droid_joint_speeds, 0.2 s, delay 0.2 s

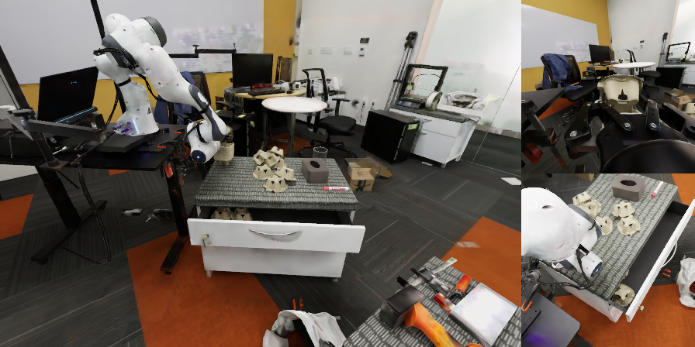R joints -51 62 27 -123 49 113 18, 390 138 185, -1 100 -1, 99 0 -12, 72. Camera 817 -1062 598, -15 87 -47, 99 17 0

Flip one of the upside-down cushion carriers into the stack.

[0.00, -0.02, 0.00, -0.02, 0.01, 0.02, 0.02, 0.00]
